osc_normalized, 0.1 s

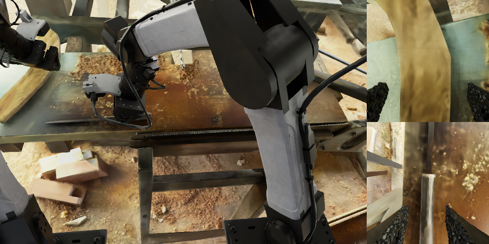R 309 98 25, -3 36 -93, 100 4 -1, 45. L 500 333 25, 41 -10 -91, -26 -97 -1, 94. Camera -84 1 549, 57 -9 -82, -8 -100 5

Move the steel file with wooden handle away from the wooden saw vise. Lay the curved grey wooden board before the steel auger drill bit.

[0.003, -0.001, -0.001, 0.000, 0.000, 0.000, 0.06, 0.000, 0.002, -0.003, 0.000, 0.000, 0.000, -1.00]
